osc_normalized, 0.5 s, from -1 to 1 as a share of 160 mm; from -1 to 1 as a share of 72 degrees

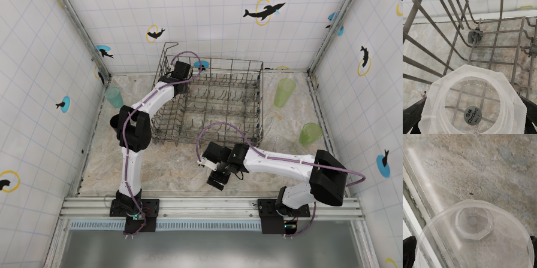R 122 -37 83, 11 25 -96, 92 -40 0, 96. L 552 163 134, 67 26 -70, 14 -97 -22, 71. Camera -177 -10 954, 49 4 -87, 1 -100 -4

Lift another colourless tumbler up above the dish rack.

[0.006, -0.004, -0.002, -0.002, -0.002, -0.002, 0.16, 0.000, 0.003, 0.000, -0.001, 0.007, -0.001, -0.80]
